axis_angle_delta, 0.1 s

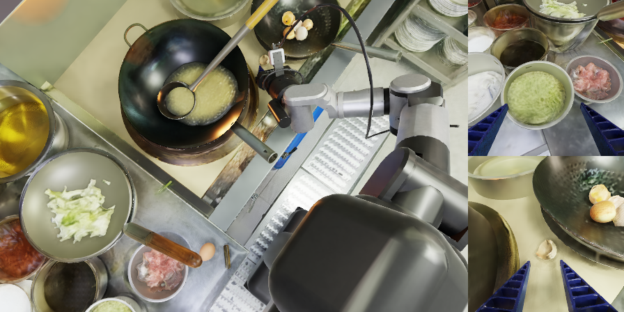R 428 -476 11, 67 -50 -55, -61 -79 -4, 45. L 246 418 174, 75 -31 -59, -38 -93 0, 103. Camera 212 4 981, 12 -17 -98, -80 -59 0

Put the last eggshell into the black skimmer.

right position: 1.8 -1.6 -1.4; rotation: -0.91 0.37 0.19 1.4; gripper: 4.5
